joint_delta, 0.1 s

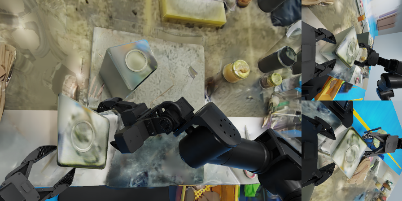R joints -52 -20 68 -111 9 46 65, 377 129 183, -2 56 -83, 89 38 24, 92. L joints -43 102 -96 -127 51 -19 -10, 300 231 184, 50 -71 -51, -81 -59 3, 67. Camera 321 201 894, 18 -29 -94, -7 -96 29

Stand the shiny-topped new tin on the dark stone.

R502510499487488488509500 L488496510494506482501494
